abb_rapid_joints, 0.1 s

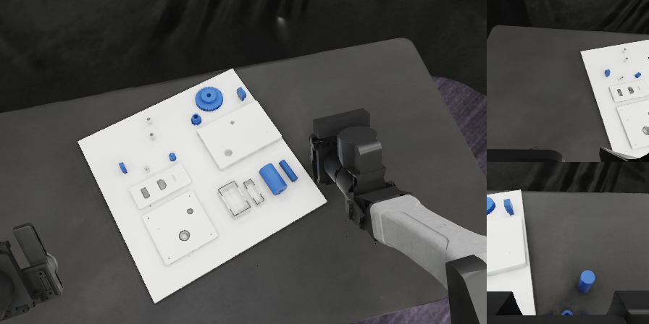R joints -1 104 51 17 1 0, 452 -263 25, 81 -3 -58, -3 -100 1, 32. L joints 1 74 72 -43 0 -1, 334 255 207, 71 1 -70, 2 -100 1, 73. Camera 159 -2 780, 40 -13 -91, -29 -96 1
T_ROB_R: MoveAbsJ [-1.5,103.6,51.2,16.9,0.6,0.0], vmax, fine, tool0;
T_ROB_R: g_MoveTo 31.6;
T_ROB_L: MoveAbsJ [1.1,73.6,71.6,-42.9,0.4,-0.6], vmax, fine, tool0;
T_ROB_L: g_MoveTo 73.2;

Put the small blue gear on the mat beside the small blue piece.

T_ROB_R: MoveAbsJ [-1.5,99.1,54.7,9.4,0.4,0.3], vmax, fine, tool0;
